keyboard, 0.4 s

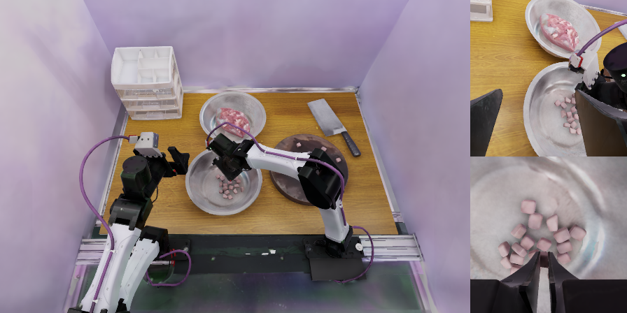R -23 910 434, -29 92 27, 71 2 70, 9. L -195 717 417, 24 25 94, 94 -30 -16, 86. Camera 965, 0 87 50, 100 0 0

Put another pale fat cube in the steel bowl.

R> a1 f5 s1 x9
